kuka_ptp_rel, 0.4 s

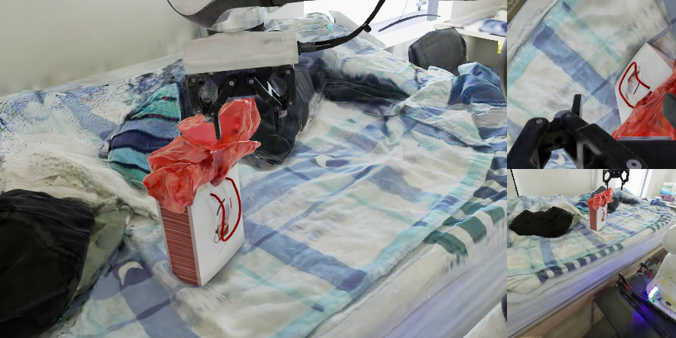R joints -10 -19 10 -119 -5 105 35, 479 -20 279, 5 -15 -99, 59 80 -9, 77. Camera -178 460 652, 71 -53 -47, -60 -80 0

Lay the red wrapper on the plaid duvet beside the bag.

PTP_REL {A1 -1.49, A2 7.22, A3 -0.58, A4 7.82, A5 2.16, A6 -1.42, A7 8.56}
GRIP(59.7)
